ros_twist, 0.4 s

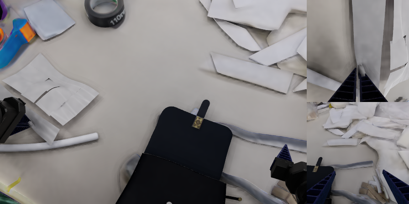R 432 -212 222, 78 14 -61, 17 -99 -2, 103. L 266 418 21, 34 -6 -94, 92 -18 34, 8. Camera 149 -8 879, 34 17 -92, 45 -89 0

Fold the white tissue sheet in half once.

right_twist: {linear: {x: 0.000, y: 0.000, z: 0.000}, angular: {x: 0.00, y: 0.00, z: 0.00}}
right_gripper: {position: 0.103}
left_twist: {linear: {x: 0.000, y: 0.000, z: -0.001}, angular: {x: 0.00, y: 0.01, z: 0.00}}
left_gripper: {position: 0.000}
